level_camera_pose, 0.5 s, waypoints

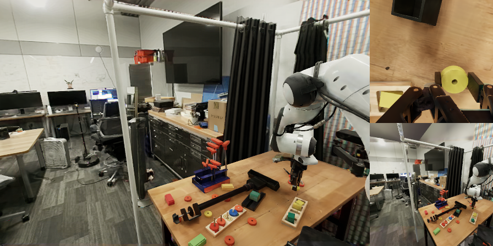R 574 570 848, 0 100 2, 70 -2 71, 35. Camera 606, -1 24 97, 100 2 0
R644643462500600502570498571035

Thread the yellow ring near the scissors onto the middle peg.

R618629449500600500548500588000
